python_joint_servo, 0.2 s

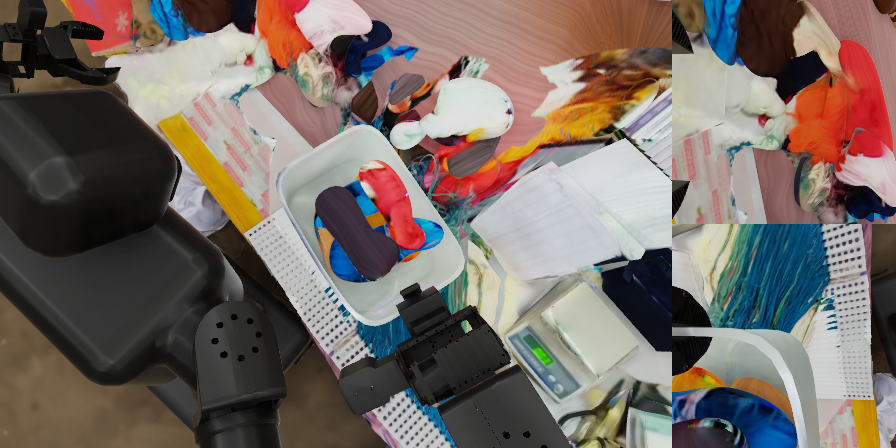R joints -67 -127 51 -127 -4 -61 56, 223 -357 424, 28 24 -93, 30 90 32, 3. L joints 38 10 58 -140 6 42 -69, 260 444 231, 75 -29 -60, -38 -93 -2, 94. Camera 98 -312 1116, 19 16 -97, 64 -76 0
right.servo_j([-1.166, -2.218, 0.892, -2.220, -0.070, -1.069, 0.979])
right.gripper.move(0.003)
left.servo_j([0.665, 0.181, 1.015, -2.447, 0.104, 0.728, -1.202])
left.gripper.move(0.094)

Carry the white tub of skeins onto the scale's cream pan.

right.servo_j([-1.181, -2.215, 0.952, -2.203, -0.031, -0.988, 0.962])
right.gripper.move(0.000)
